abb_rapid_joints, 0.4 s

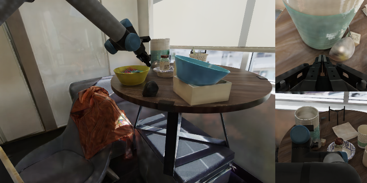R joints -199 -41 82 -165 -90 -2, 839 -143 41, 54 -19 -82, -30 -95 2, 3. Camera 72 -611 204, 75 55 -37, 58 -81 -5
MoveAbsJ [-198.6,-40.9,81.6,-165.1,-90.4,-1.6], vmax, fine, tool0;
g_MoveTo 2.7;

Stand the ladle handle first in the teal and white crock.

MoveAbsJ [-201.1,-39.9,79.1,-163.0,-88.6,-3.6], vmax, fine, tool0;
g_MoveTo 0.0;
